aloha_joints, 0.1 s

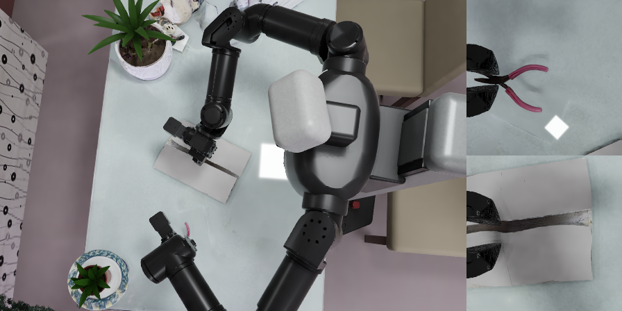R joints 107 -161 -75 -103 -159 -22 -70, 341 28 44, 1 1 -100, -39 -92 -2, 25. L joints -74 69 -89 -111 76 76 0, 341 348 67, 0 -1 -100, -71 -70 1, 13. Camera 201 245 1535, 3 -16 -99, -98 -17 0
[-1.287, 1.198, -1.552, -1.931, 1.330, 1.328, 0.004, 0.15, 1.873, -2.809, -1.301, -1.794, -2.774, -0.390, -1.230, 0.27]

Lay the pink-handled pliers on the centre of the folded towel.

[-1.290, 1.200, -1.548, -1.932, 1.332, 1.330, 0.007, 0.00, 1.873, -2.809, -1.301, -1.795, -2.774, -0.391, -1.231, 0.29]
